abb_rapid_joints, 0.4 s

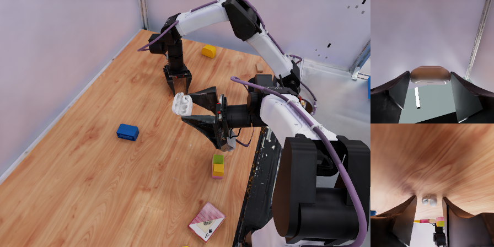R joints 6 137 110 -69 -13 61, 402 -193 11, -14 21 -97, -83 -56 0, 46. L joints -71 90 64 -48 -76 109, 260 78 254, 94 25 -25, -25 97 4, 68. Camera 128 441 700, 22 -57 -79, -93 -37 0
T_ROB_R: MoveAbsJ [6.3,137.3,109.5,-69.1,-13.1,61.3], vmax, fine, tool0;
T_ROB_R: g_MoveTo 45.8;
T_ROB_L: MoveAbsJ [-71.3,89.8,63.5,-47.5,-75.7,108.7], vmax, fine, tool0;
T_ROB_L: g_MoveTo 68.2;

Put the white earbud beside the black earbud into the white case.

T_ROB_R: MoveAbsJ [6.3,135.6,107.4,-67.7,-13.7,63.3], vmax, fine, tool0;
T_ROB_R: g_MoveTo 46.9;
T_ROB_L: g_MoveTo 51.7;
